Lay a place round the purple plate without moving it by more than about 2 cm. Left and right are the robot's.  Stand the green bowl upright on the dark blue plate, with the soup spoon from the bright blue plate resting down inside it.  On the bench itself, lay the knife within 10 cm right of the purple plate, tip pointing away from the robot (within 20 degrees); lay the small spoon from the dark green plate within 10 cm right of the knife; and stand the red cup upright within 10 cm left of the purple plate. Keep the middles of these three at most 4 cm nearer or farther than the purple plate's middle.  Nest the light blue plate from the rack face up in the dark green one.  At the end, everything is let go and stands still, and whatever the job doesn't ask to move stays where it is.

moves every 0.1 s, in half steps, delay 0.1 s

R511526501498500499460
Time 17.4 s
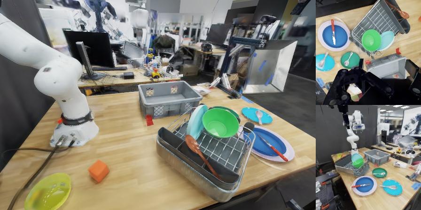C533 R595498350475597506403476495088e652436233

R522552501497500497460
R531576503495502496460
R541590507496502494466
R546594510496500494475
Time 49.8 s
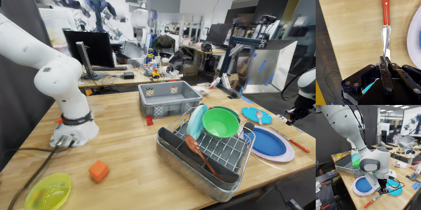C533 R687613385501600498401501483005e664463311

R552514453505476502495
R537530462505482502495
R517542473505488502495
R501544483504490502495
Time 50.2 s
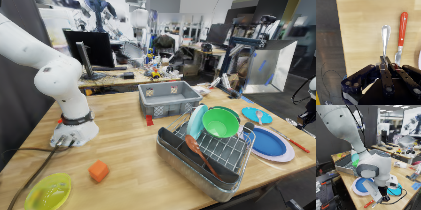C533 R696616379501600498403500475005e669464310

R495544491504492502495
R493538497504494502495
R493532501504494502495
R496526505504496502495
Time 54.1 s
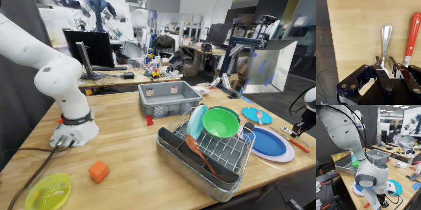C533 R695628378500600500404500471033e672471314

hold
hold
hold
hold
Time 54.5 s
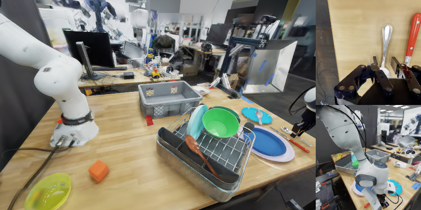C533 R695628378500600500404500471036e672471314

hold
hold
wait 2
R500474500
R502448501
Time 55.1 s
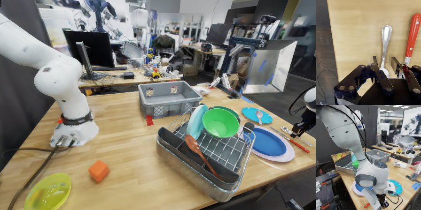C533 R695628378500600499404500472036e672470314

R488408501
R476378500
R446394497498490504500
R421420495494480508500
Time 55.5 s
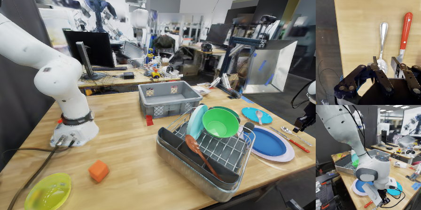C533 R693615380500600499404499471036e669464310

R408452493491474511500
R403478495490472513500
R403494500492470512500
R403500504492470512500
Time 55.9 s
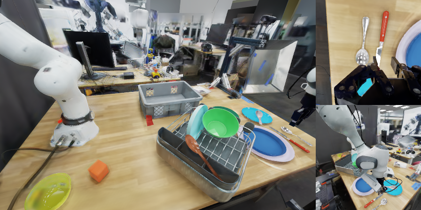C533 R679608379495600493408492461036e665458305

R431502506496478509500
R431500511495478511500
R427498515495476511500
R415496518494472513500
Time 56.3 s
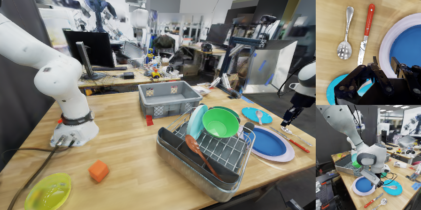C533 R668608378491599489413487452036e663458306

R434500520497478512500
R428504522497478512466
R424508522494476513466
R410510523493474515470
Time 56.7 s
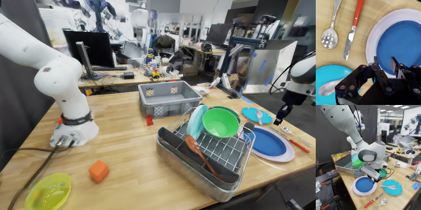C533 R657606379489598484420482443023e661458307

R427514524494480513479
R423516524496480514488
R420520525493478515500
R408520524493474516500
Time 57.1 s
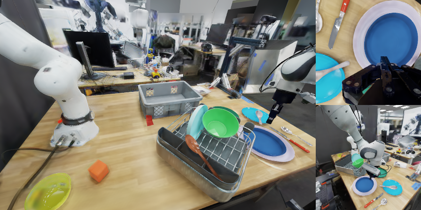C533 R645606379487597479427476436001e659460309

R427520526495480515500
R422520526495480515500
R419522524495478515498
R407522526493476516498
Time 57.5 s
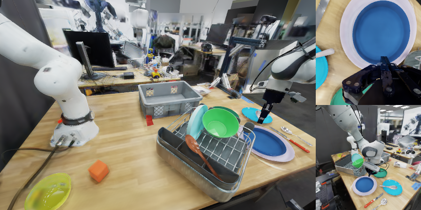C533 R634607380485595474435471430001e657462311

R425520525495482515498
R420522525495480515498
R418524526494478517498
R407524526492474518498
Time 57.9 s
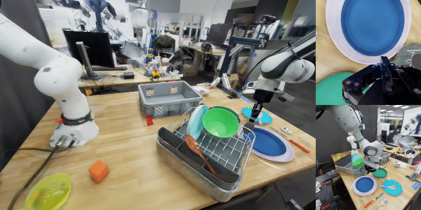C533 R623608380484594469443465425001e654466315

R427522526495480515498
R432542524496484514498
R444556521497486512498
R448562518497488512498
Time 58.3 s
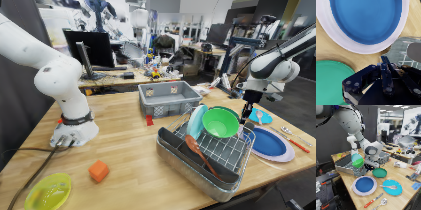C533 R613611381483592464452460422001e651471318

R461566518498490510498
R474562519500494509498
R485554519501496507498
R493546521504496506498
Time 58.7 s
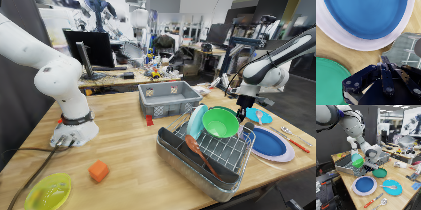C533 R608618379482590461455457422001e650477322

R494540523505496504498
R496538524505496504498
R496538524507498503498
R496540523507498503498
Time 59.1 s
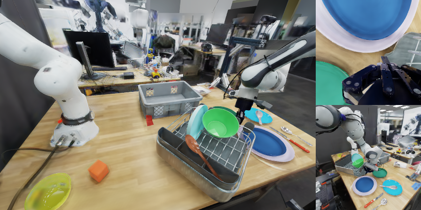C533 R608621379481590460455456422001e650480323

R496540523507496503498
R499534522505496502498
R498528523507496503498
R499524526507496503498
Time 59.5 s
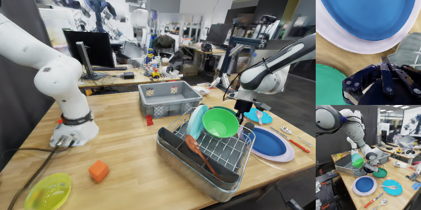C533 R607624379480590460455456422001e650481324

R500520524507496503498
R500520524507498503498
R500520524506498501498
R500518520
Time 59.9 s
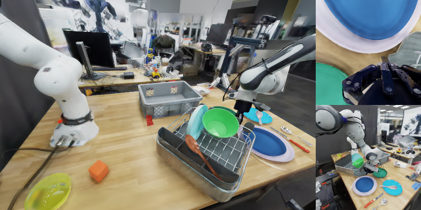C533 R607625380480590461456457422001e650482324

R500514513
R499508508
R498502504
hold
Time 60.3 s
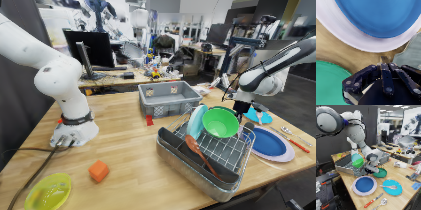C533 R607627382480591462456458421002e650484325

R498494499
R499494497
R500496496
R500496496
R502496496
R502496496
R502496496
R502496496
R502496496
R502496496
R502496496
R502496496
R502496496
R502496496
R502496496
R502498496
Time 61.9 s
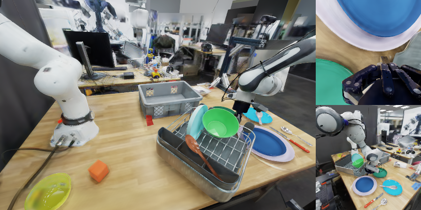C533 R607626382480591463456458420002e650484325

hold
hold
hold
hold
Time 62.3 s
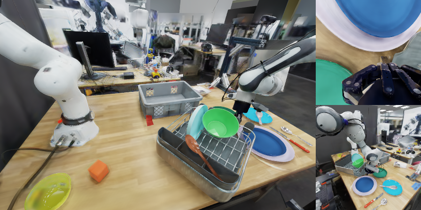C533 R607626382481591463456458421002e650484325

hold
R508500497
R514500493
R520500489
R525500489
R519500493
R519500493
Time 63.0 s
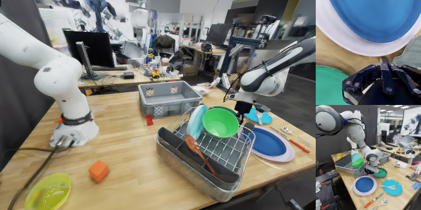C533 R610626380480590462455457422002e651483325

R518502495
R518502495
R520504494
R523504493503496503498
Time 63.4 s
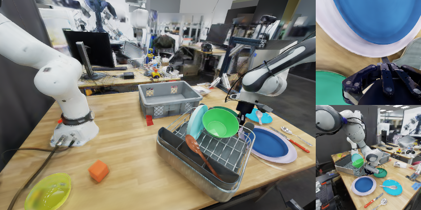C533 R612626379480590461454457422002e652482324

R521506492503496503498
R518506495504496502498
R510506498504496502498
R506504501505496502498
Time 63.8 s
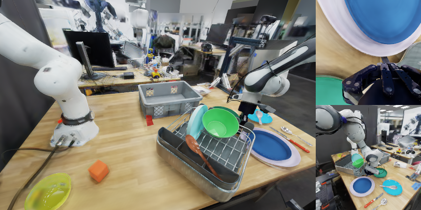C533 R614626378480590461455456422002e653482324

R504504500505496502498
R504506500504496502498
R504504500
R504504502
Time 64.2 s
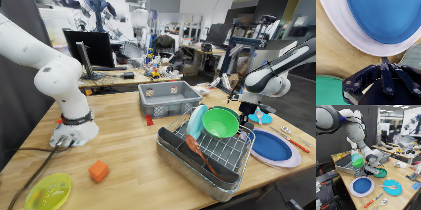C533 R614626378480590462456457421002e653481324

R504502502
hold
hold
hold
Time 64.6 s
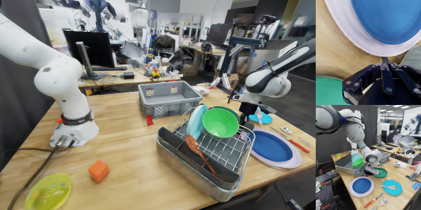C533 R614626378480591462456458421002e654481323

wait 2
R500476513
R504452524
R531434523509500495498
R557422515518500490498
R578438492524500487498
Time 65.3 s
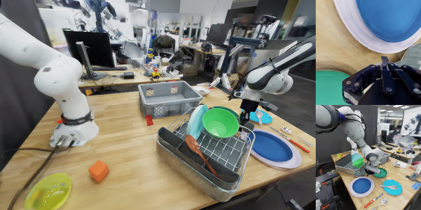C533 R618620382481592466455461419002e654476321

R590460471530498483498
R589478455530498483498
R586488447531498481498
R586490447531498481498
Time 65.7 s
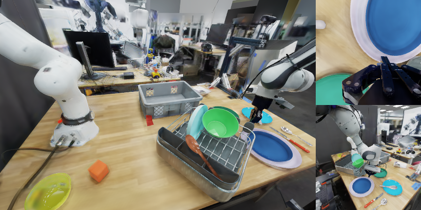C533 R632617380489598481453478414002e656466314

R577490452530500483498
R564494461527500484498
R552502469525502485498
R531518481517502488498
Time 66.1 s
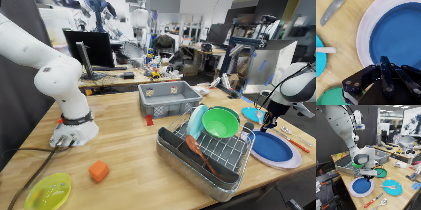C533 R645617374497600496453495412002e656461310

R516532490510502493498
R502544501503502497498
R497554512
R496552523
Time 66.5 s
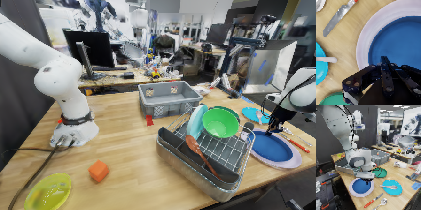C533 R648620371500600499453499412002e655461310

R498546532
R501534542
R501526547
R499520541
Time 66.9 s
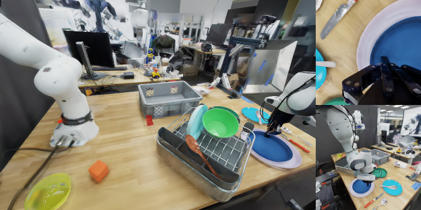C533 R649624373500600499453499412002e655464313

R499518537
R500518533
R501518531
R504518530
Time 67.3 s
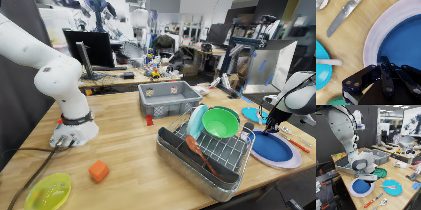C533 R649624376500600501453500412002e655465314

R504518530
R506518531
R503518528
R501518522
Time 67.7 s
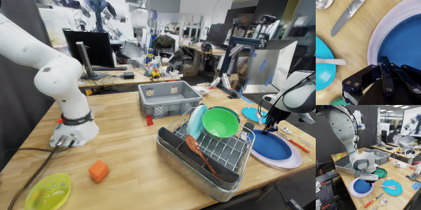C533 R650624379500600501452501412002e655466314

R499518517
R498516514
R496516514
R496514514
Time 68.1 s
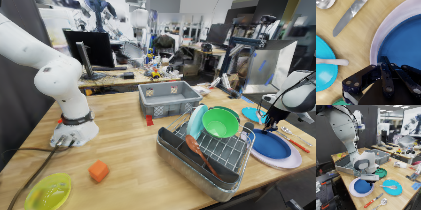C533 R651625380500600500452500412002e656467315

R496512509
R495508506
R495502502
R496498500
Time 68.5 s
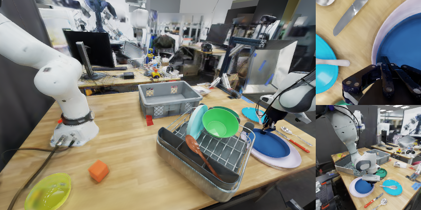C533 R650627381500600499453499412002e656468316

R498496499
R499496497
R499496497
R499496497
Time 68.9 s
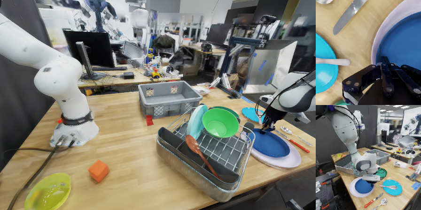C533 R650627381500600499453499412002e656469316

R499496497
R499496497
R499496497
R499496497
R499496497
R501496498
R501496498
R502496496
R502496496
R502496496
R502496496
R502498496
hold
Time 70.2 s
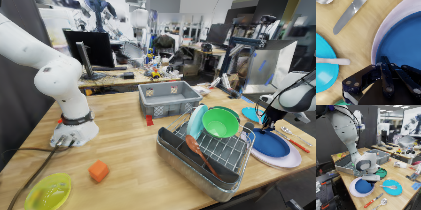C533 R650626381500600499452499412002e656468316

hold
hold
hold
hold
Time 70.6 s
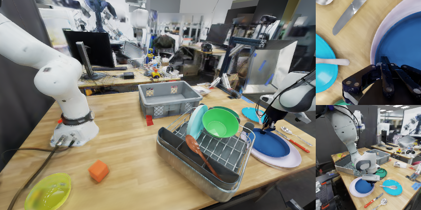C533 R650626381500600499452499412002e656468316

hold
R503500508
R506500516
R506500516
R507502523
R508502526
R507504527
R506504529
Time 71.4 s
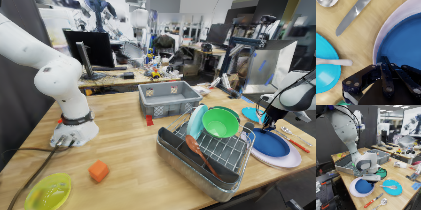C533 R651625382500600499452499412002e657468316

R507506532
R507508532
R505512528
R503514523
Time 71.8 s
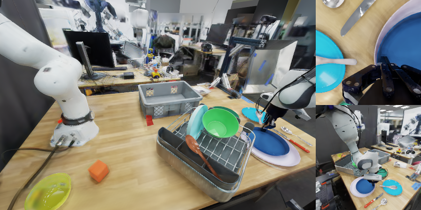C533 R652624384501600499451500413002e657468316

R500516520
R501516518
R501516518
R501516518
R501516518
R500514513
